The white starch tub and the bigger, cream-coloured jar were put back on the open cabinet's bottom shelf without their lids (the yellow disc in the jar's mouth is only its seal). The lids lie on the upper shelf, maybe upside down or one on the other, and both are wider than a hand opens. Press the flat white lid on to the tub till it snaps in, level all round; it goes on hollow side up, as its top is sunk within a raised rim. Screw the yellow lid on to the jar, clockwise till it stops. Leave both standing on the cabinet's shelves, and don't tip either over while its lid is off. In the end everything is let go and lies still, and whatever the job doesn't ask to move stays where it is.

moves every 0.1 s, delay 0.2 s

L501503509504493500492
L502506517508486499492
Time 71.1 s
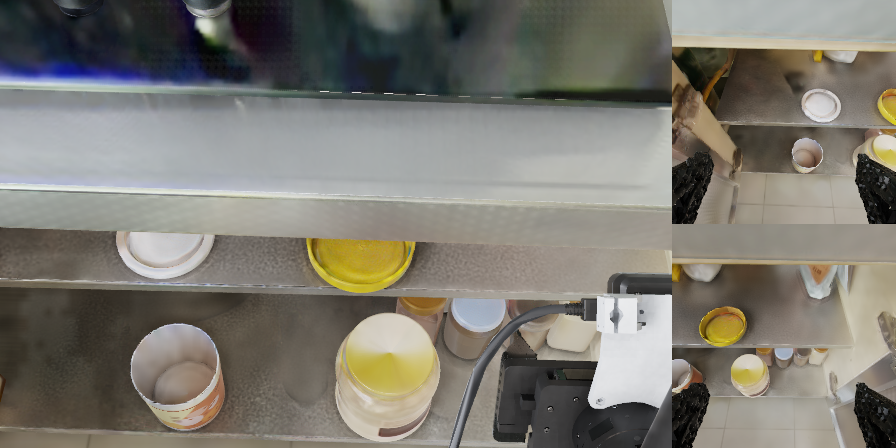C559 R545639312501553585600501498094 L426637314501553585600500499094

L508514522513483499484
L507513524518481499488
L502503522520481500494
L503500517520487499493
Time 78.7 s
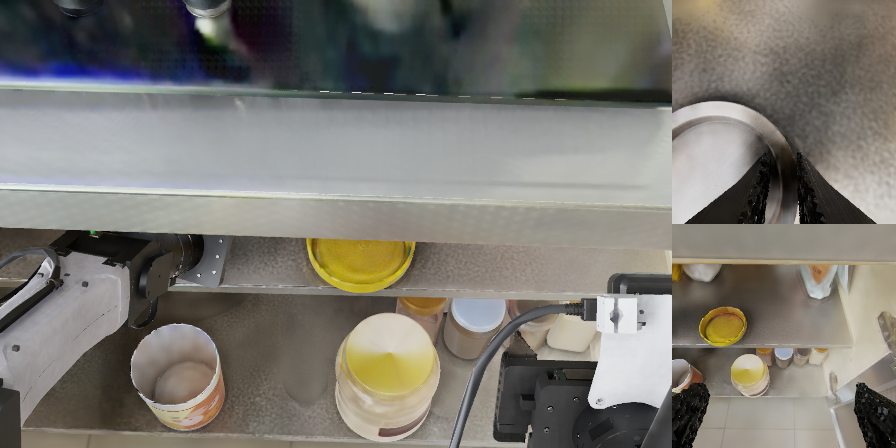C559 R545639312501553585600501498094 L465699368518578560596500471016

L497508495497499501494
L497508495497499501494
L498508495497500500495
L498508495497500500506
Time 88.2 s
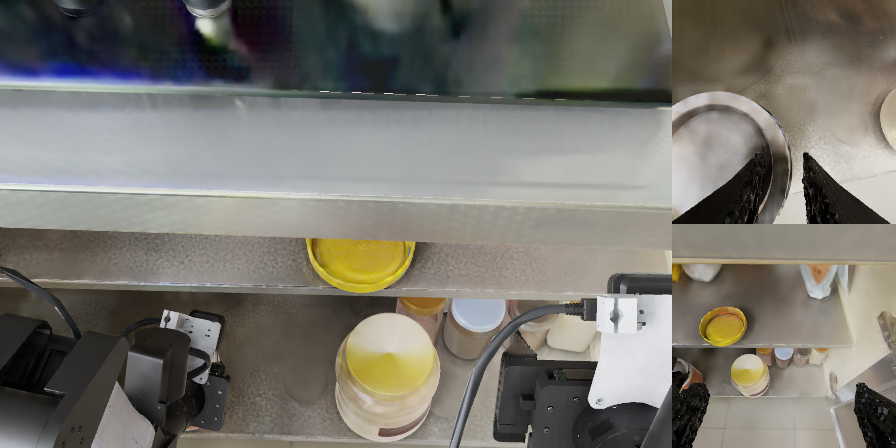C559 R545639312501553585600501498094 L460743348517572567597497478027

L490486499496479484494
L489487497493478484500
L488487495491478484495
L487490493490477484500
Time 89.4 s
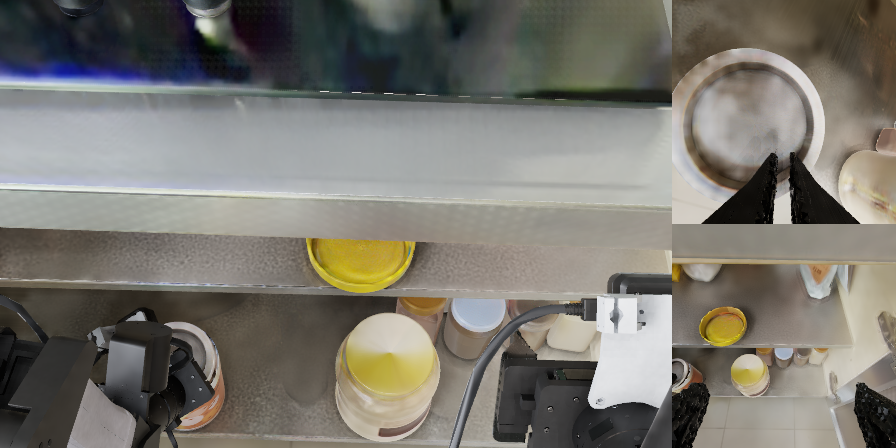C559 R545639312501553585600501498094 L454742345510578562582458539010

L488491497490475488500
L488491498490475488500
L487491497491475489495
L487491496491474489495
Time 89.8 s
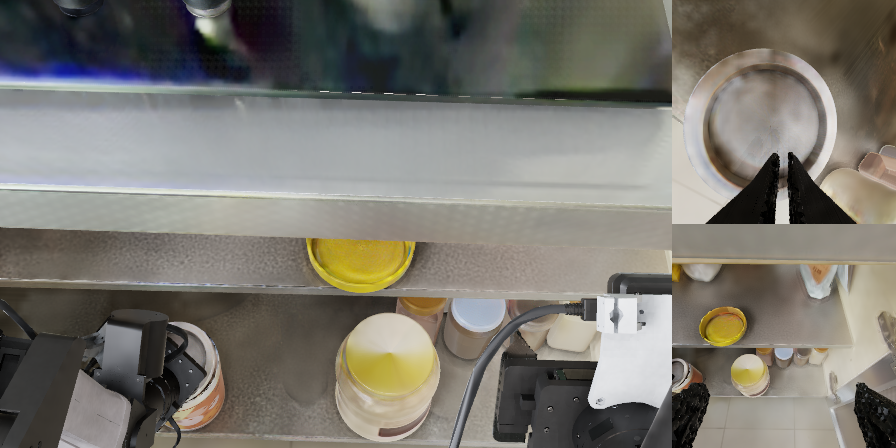C559 R545639312501553585600501498094 L452742345508582557564452560009

L490490496493481493500
L492489497495488496500
L494488498498493499500
L495488499499496500500
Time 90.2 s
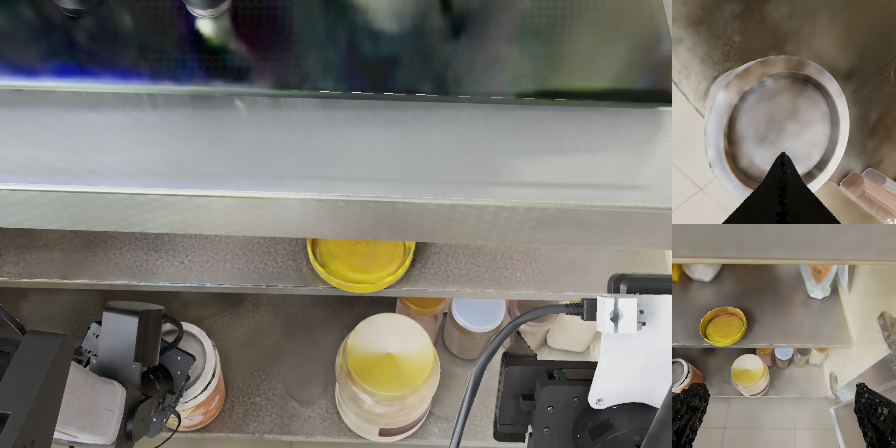C559 R545639312501553585600501498094 L450743344505586552545452575000

L495487500
L495487500
L496489500
L497494499
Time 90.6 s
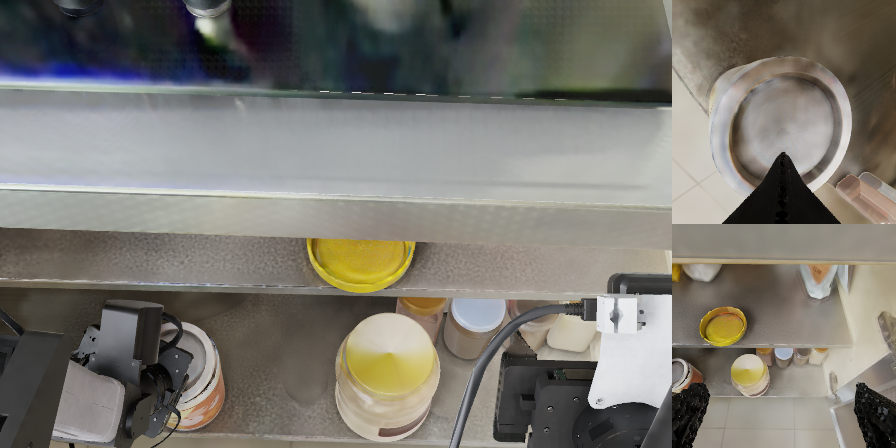C559 R545639312501553585600501498094 L450742344505586551541452578000

L498500497
L499503497
L500502498
hold
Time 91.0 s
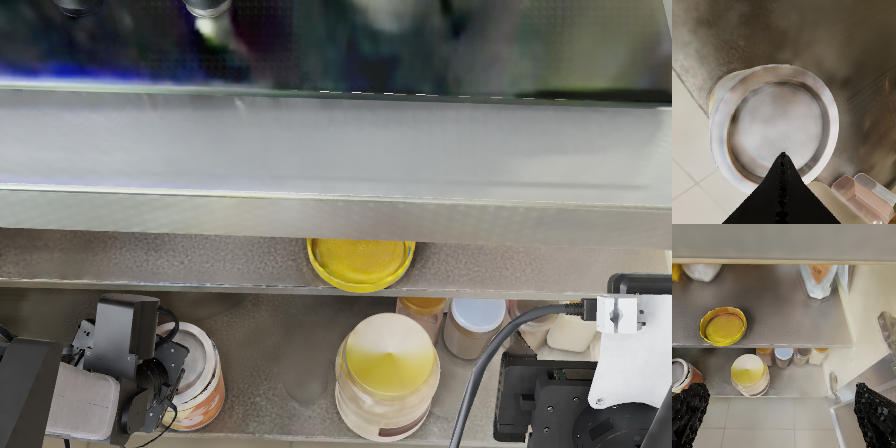C559 R545639312501553585600501498094 L449740344504586551541452578000

hold
L500506506
L499512512498500500500
L499516514
L498524510497500500500
L499531498495501501500
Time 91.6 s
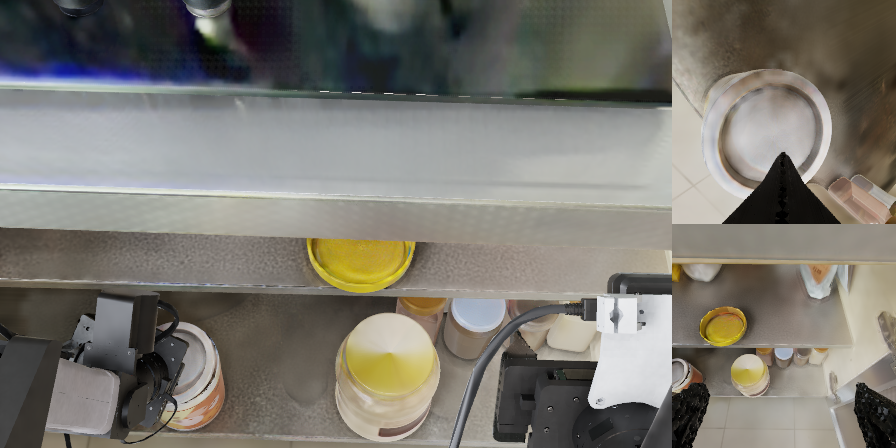C559 R545639312501553585600501498094 L449739347503585552540451577000

L500531494495501501500
L501523496497502500500
L501515500
L500522492495502500500
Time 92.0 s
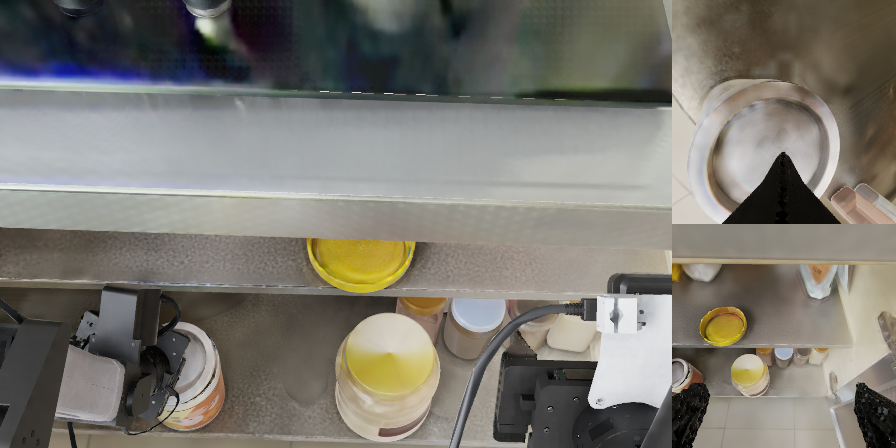C559 R545639312501553585600501498094 L448744348503587550540454579000

L500530485492502501500
L500537478489502501500
L500533479490502501500
L500531478490502501500
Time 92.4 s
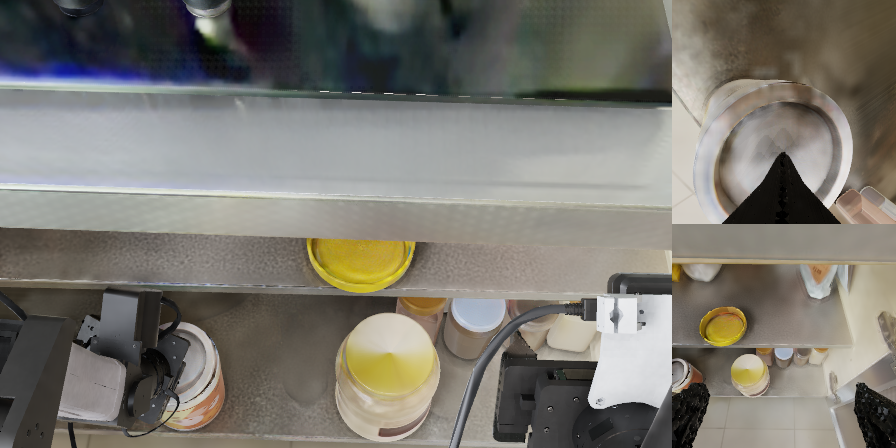C559 R545639312501553585600501498094 L448747347502588547540456581000

L499535474488502501500
L499538471487502501500
L499540469486502501500
L498542467485502501500
L498545464484502502500
L498546461483502502500
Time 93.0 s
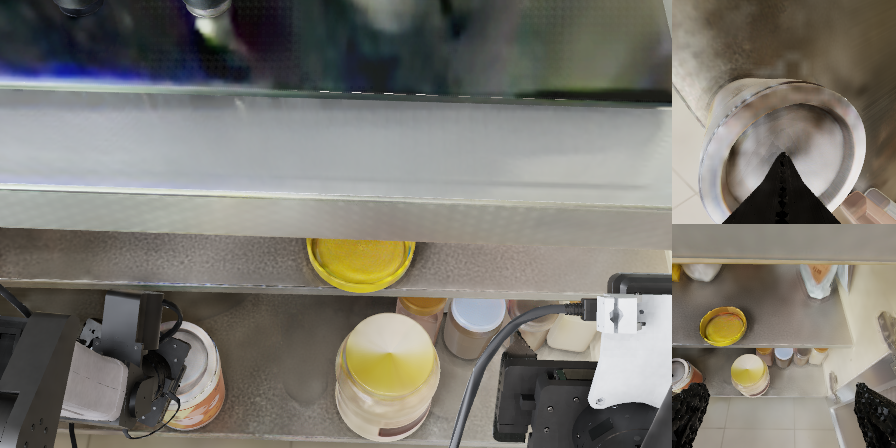C559 R545639312501553585600501498094 L448747348502588547539456581000

L498548459482502502500
L497550457482502502500
L497549457482502502500
L497549456482502502500
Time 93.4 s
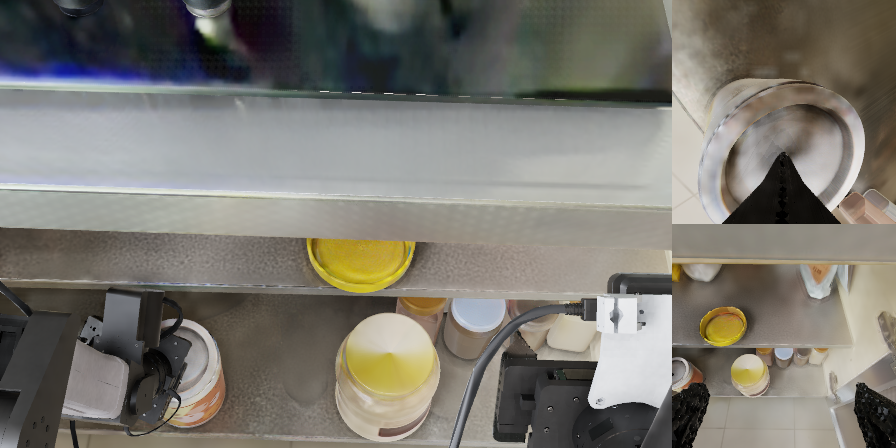C559 R545639312501553585600501498094 L448748349502588548539456580000

L497547455482502502500
L497545456482502502500
L497545456482502502500
L497545456482502502500
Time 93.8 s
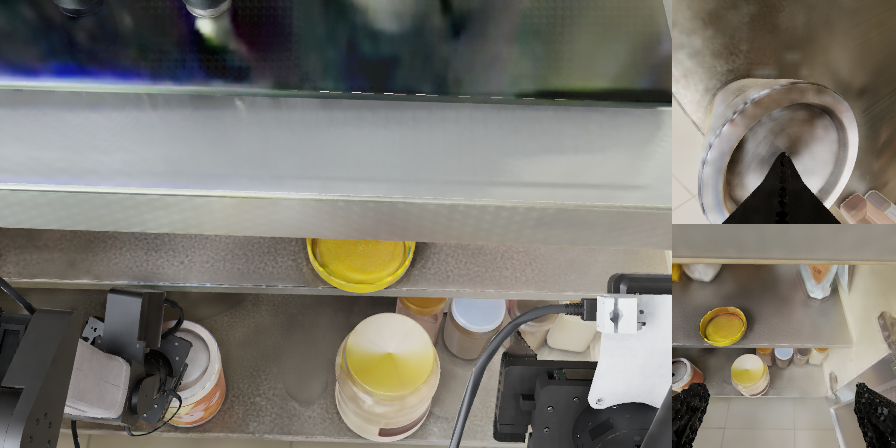C559 R545639312501553585600501498094 L448749348502588547539456581000

L497545456482502502500
L497545456482502502500
L497545456482502502500
L497545456482502502500
L497545456482502502500
L497545456482502502500
L497545456482502502500
L497545456482502502500
L497545456482502502500
L497545456482502502500
L497545456482502502500
L500500500500500500500
hold
L500502498
L500504496
L500504496
L500504496
L500504497
L500503497
L500503497
L500488496
L500473495
L500471497
L500476501
L500489499
R498507505504498500491 L509490491507502502500
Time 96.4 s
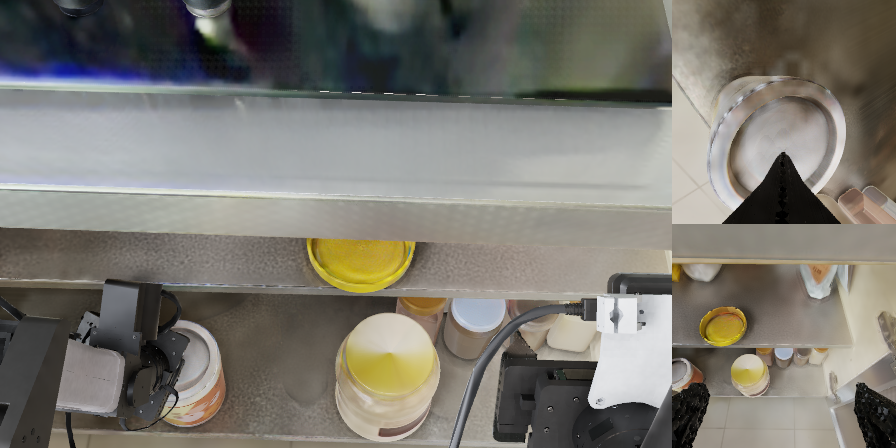C559 R545639312501553585600501498094 L448742348502589546540457581000

R497515510509495501491 L518483488515505504500
R495522515512493501485 L524469487521508506500
R494517518515490501490 L531454499526512507500
R495501516516492500495 L525453513525510505500
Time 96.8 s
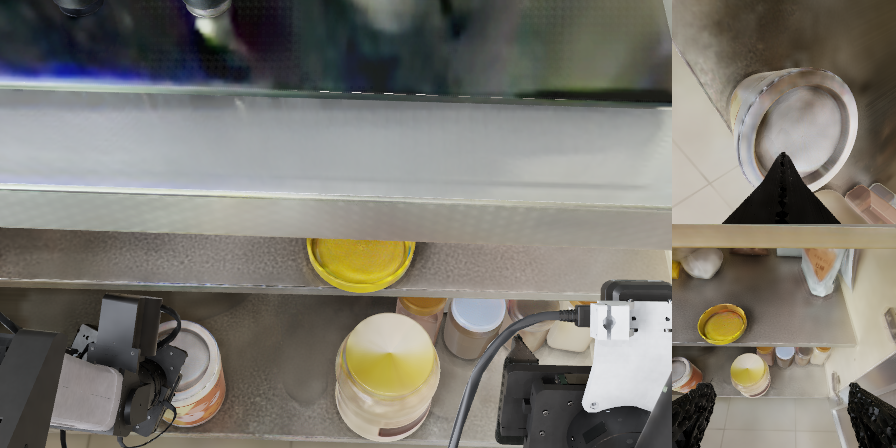C559 R544645313499553585600503500084 L448743341500589546542459581000

R496496517516491499491 L520448515524511505500
R494497517517490499491 L518449509521513506500
R495500515515490499495 L517454501518513507500
R494505515513489499492 L519451500517516507500
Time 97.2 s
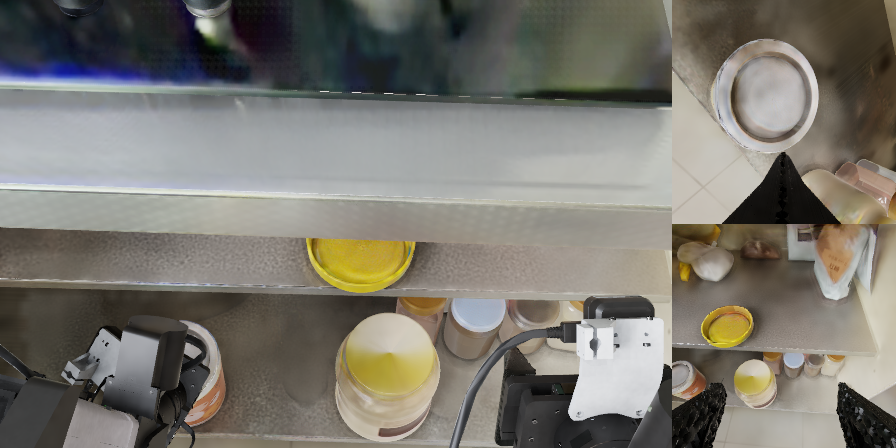C559 R543652317492546589600505506070 L454733339500580559552449569000

R495503516513488499492 L518450499515517508500
R495506516512488498500 L516452497514517508500
R495511516511486498493 L517452495512518510500
R494513517511485498493 L517457490510520511500
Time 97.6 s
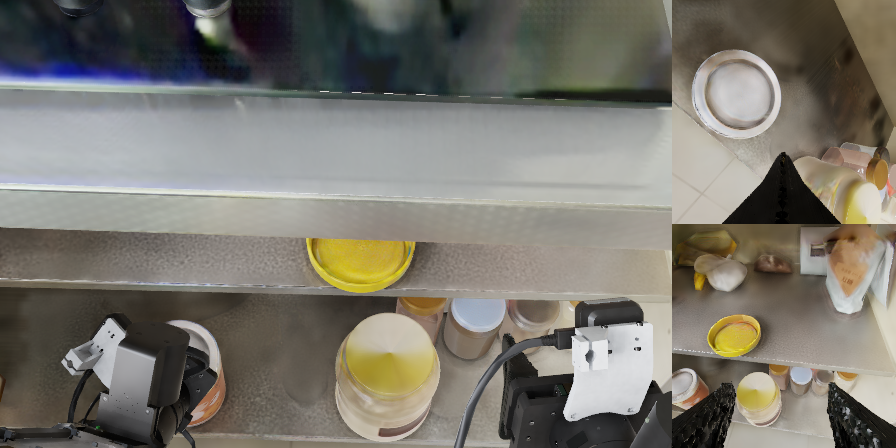C559 R542658322483537591599507516061 L459717339504571571565444552000

R495508514510486498500 L515468489507517511500
R494510515510485498493 L516471491507519511500
R493512516511484497494 L519474494507522512500
R493519518510482498491 L523474500508525513500
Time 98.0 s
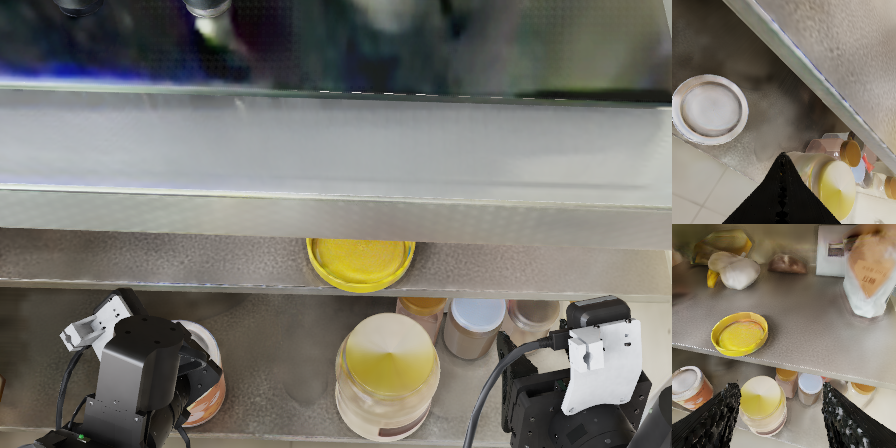C559 R541664326474533591597508525053 L462705339508565576575446539000

R492522518510481498494 L527471507511528512500
R492520521510480497490 L532470516513529511500
R490519523511480497493 L535468522515530509500
R488518526510480497489 L536470527516530508500
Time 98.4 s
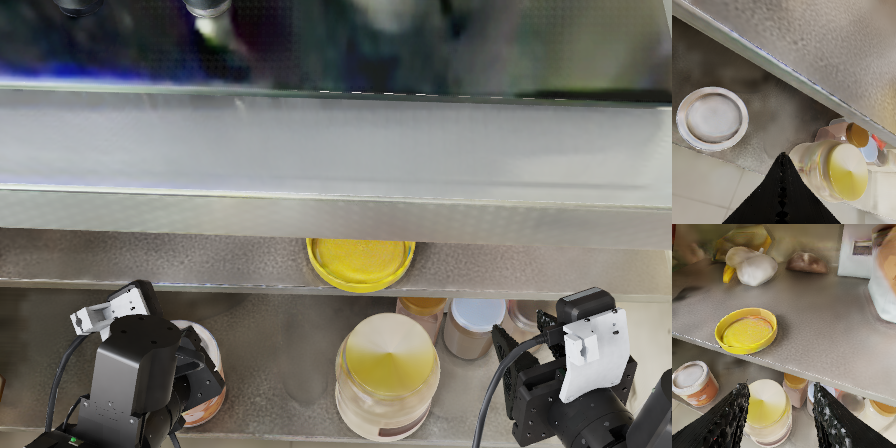C559 R540673332461529587592509538041 L463701338512565575587457523000

R486513530510481496492 L535477530515531508500
R485505536510482494489 L536484533515531508500
R482503538509483494493 L534484537517531507500
R482504539506486494490 L534481540520530506500
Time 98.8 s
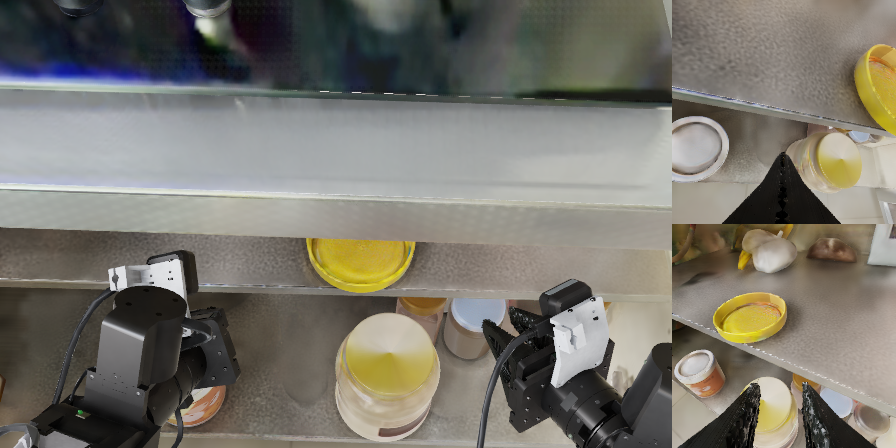C559 R538684340448528580585511552028 L470697344525562575594465498000

R482508538502488495494 L534480540521530505500
R481509538499491495491 L535479540522531505500
R481512538496494495494 L535479540523531505500
R487514524495497497500 L528479530520524502500
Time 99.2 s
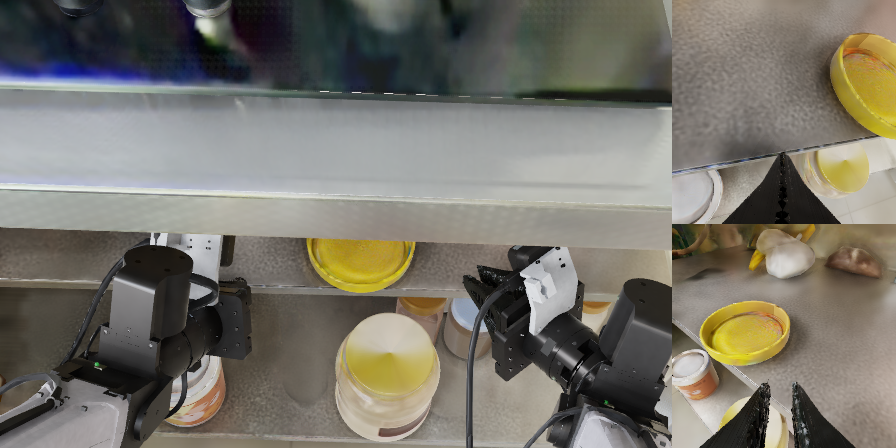C559 R533686353439527574578503563016 L476698354537559571593475473000

R490517522493499497500 L527481526519522501500
R493518520492499497500 L525482524518521501500
R493516524493499496500 L525482527518521501500
R492514517494499497500 L520483521515517499500
